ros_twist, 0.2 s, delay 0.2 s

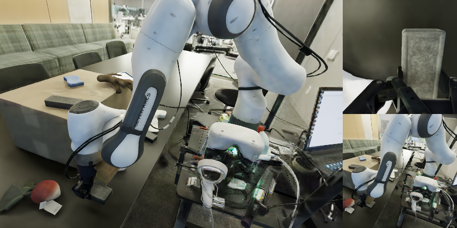R 468 381 67, 1 3 -100, 2 100 3, 51. Camera 175 671 644, 17 -84 -52, -95 -29 14

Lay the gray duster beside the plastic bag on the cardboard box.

twist: {linear: {x: 0.000, y: 0.000, z: -0.003}, angular: {x: 0.01, y: -0.01, z: 0.01}}
gripper: {position: 0.011}
